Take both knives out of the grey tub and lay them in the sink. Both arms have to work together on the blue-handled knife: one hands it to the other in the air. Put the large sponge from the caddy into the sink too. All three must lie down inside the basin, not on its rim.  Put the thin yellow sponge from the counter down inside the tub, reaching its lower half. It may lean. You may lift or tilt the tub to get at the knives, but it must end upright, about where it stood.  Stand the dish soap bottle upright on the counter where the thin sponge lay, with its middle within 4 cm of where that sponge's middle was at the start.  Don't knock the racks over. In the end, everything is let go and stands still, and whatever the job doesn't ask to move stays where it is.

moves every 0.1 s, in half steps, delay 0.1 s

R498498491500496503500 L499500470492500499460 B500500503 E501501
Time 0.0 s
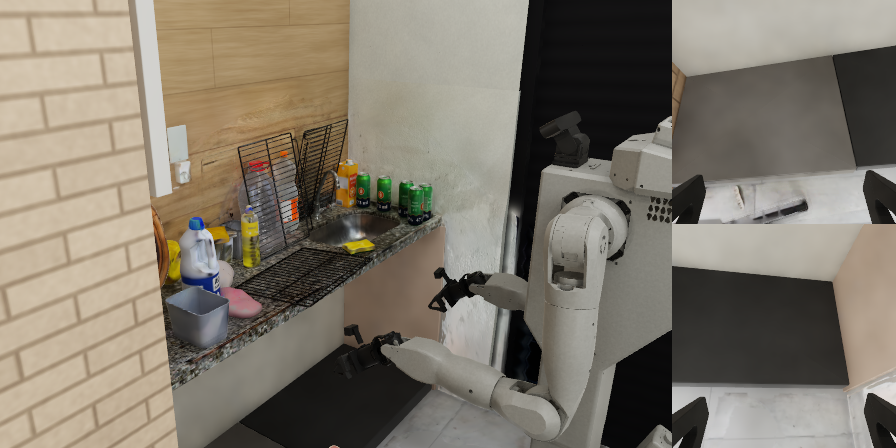C520 R592756745443560556560484578089e707725646 L502755633432560543563517576089e625725543 E500536

R497492487501494504500 L497498441485500497460
R493488465499488506500 L497498396471502495460
R489484447499480508500 L491500359461500495479
R486480437500476513500 L490498345458500495495
R491482436500476513500 L493498348458502495500
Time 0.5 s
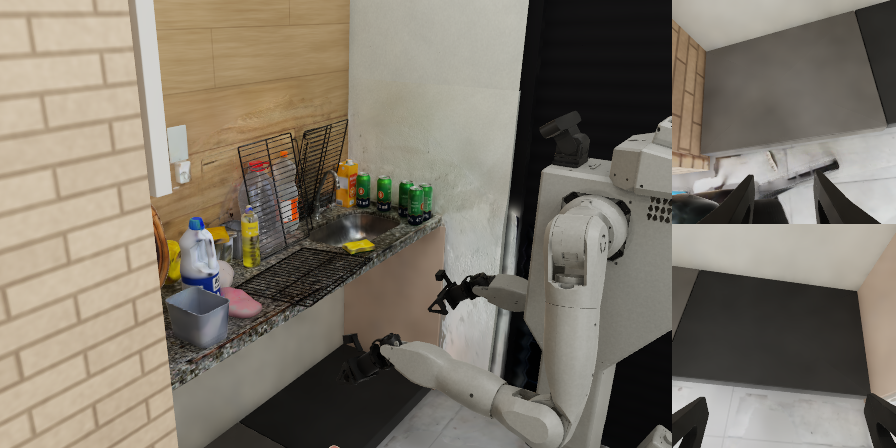C520 R589754735433558547551489585089e712725645 L502755613436571529565529570033e622723532 E500536

R491482433499476511500 L497496354462500494500
R488474430499474511500 L502492354467496490500e596512583
R487470434500476513500 L517496347472490484500e600522589
R488474436500476513500 L530502321473486478500e586514557
R487478434500476513500 L531500290476480476500e571504523
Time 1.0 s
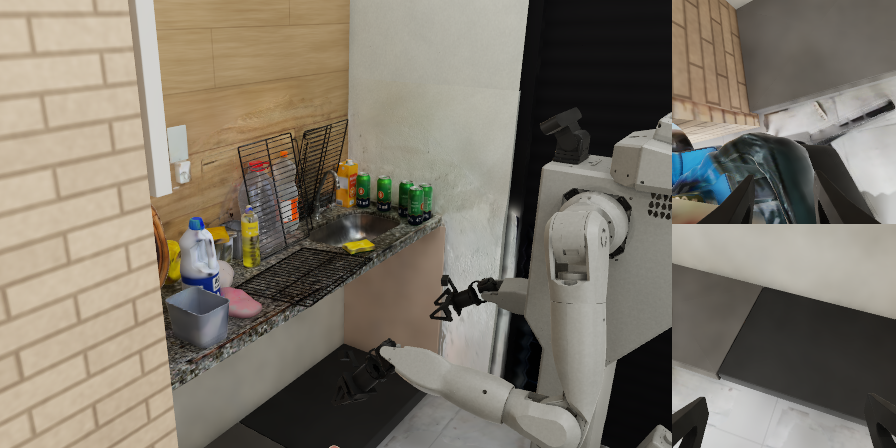C520 R585750713417549526528497596089e723721644 L500754583439579511567543560033e628720526 E500536

R485480433500474513500 L531498280480474478500e556496497
R486478434500474513500 L531492310495474481500e543494489
R485476436500476513500 L531490356506476485500
R485476436500476513500 L530488380512476486500
R484478431500474513500 L528484377514474486500e511500511
